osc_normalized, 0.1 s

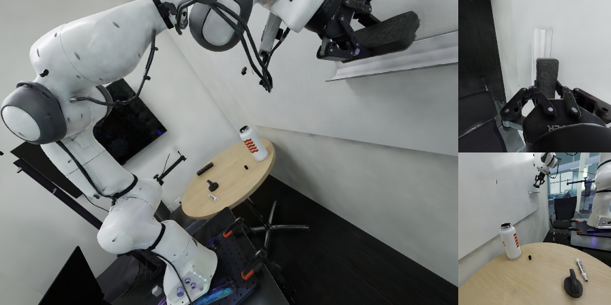R 639 -301 472, 61 5 -79, 79 0 61, 48. Camera 260 -598 585, 12 92 -36, 77 -32 -55

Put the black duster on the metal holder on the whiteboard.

[0.036, 0.014, -0.030, 0.000, 0.000, 0.000, 0.83]
